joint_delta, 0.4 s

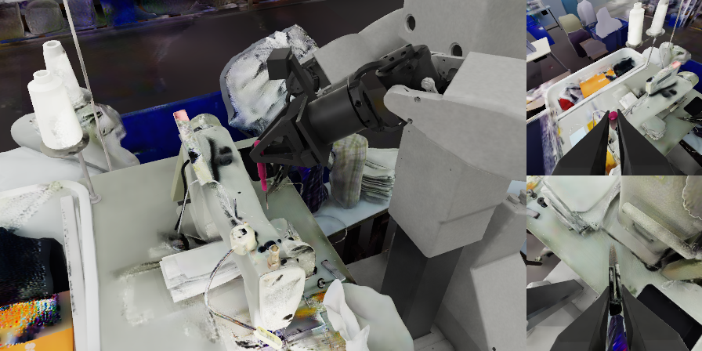R joints 33 -13 2 111 26 -36 42, 316 -189 54, 39 34 -86, 66 -75 0, 18. L joints 12 56 -37 -132 57 41 -25, 488 124 390, 73 -40 -55, -55 -82 -13, 12. Camera 666 594 781, -27 -71 -65, -93 37 0

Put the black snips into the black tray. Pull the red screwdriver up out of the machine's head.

R458341502452477642639494 L443596486486465309651493
